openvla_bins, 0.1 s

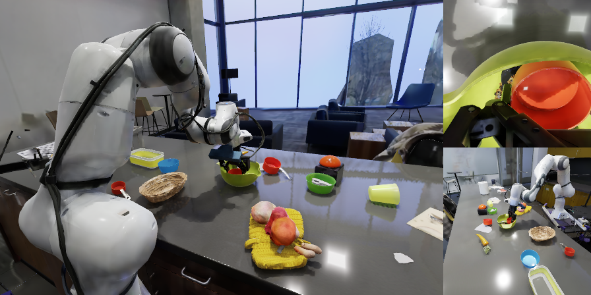R 66 125 981, 15 85 50, -89 -10 45, 73. Camera 504, -6 -94 -33

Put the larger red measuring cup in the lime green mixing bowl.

128 129 129 127 128 129 255
